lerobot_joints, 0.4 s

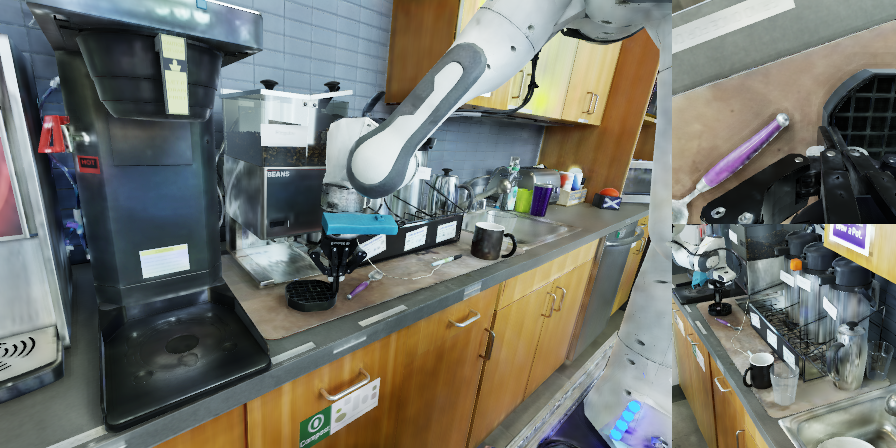R joints 2 12 24 -132 -5 146 49, 477 236 185, 1 5 -100, 35 93 5, 1. Camera -17 631 504, 75 -60 -27, -61 -79 5
{"j1.pos": 1.5, "j2.pos": 12.4, "j3.pos": 23.7, "j4.pos": -132.3, "j5.pos": -5.2, "j6.pos": 145.5, "j7.pos": 49.1, "grip.pos": 2}

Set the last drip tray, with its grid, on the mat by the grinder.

{"j1.pos": 1.6, "j2.pos": 11.8, "j3.pos": 23.7, "j4.pos": -132.9, "j5.pos": -5.5, "j6.pos": 145.7, "j7.pos": 49.7, "grip.pos": 0}
